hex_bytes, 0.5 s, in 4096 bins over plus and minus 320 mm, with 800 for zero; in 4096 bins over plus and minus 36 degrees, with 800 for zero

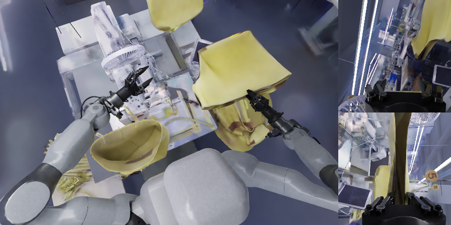R 370 843 335, -62 8 78, -6 -100 6, 25. L -88 748 378, 71 8 70, 17 94 -28, 74. Camera 1594, 0 97 26, 100 0 0

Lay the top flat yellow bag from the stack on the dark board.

8C69508FC7A4945810FFF86F7FD90A7E1990A5E1EC
